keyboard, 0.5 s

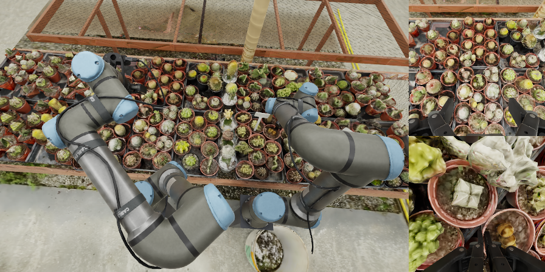R 451 989 573, -15 98 -12, -77 -19 -61, 6. L -286 634 532, 3 87 49, 100 0 -6, 88. Camera 1767, 2 89 46, 100 -2 0

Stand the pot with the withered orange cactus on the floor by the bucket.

R> d7 r83 s4 x6
